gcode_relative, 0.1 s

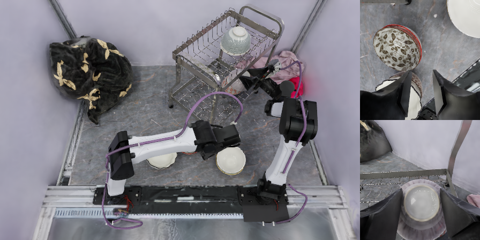R 512 -267 193, 69 70 20, 72 -69 -6, 57. L 159 -57 152, 40 -15 -91, -83 -48 -29, 31. Camera -170 9 954, 50 3 -87, 1 -100 -3

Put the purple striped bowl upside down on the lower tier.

T1 G91 G1 X3.4 Y1.4 Z-1.9 A-0.2 B0.0 C0.0 S16.2
T2 G91 G1 X0.3 Y0.5 Z-0.1 A0.2 B0.1 C0.2 S31.8
